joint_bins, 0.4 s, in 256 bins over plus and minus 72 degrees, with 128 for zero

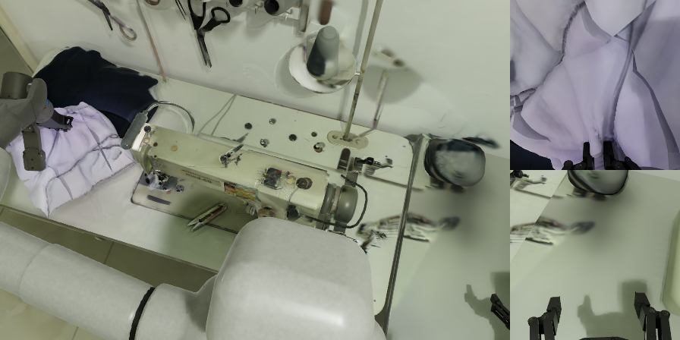R joints -53 23 58 -118 24 23 58, 262 -442 179, 78 28 -56, 35 -94 2, 72. L joints 81 95 -65 -66 93 -60 5, 383 656 129, 22 14 -96, -25 96 8, 9. Camera -35 22 1131, 40 12 -91, 28 -96 0

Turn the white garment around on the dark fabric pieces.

128 128 128 128 128 128 128 255 110 139 161 137 116 138 131 0
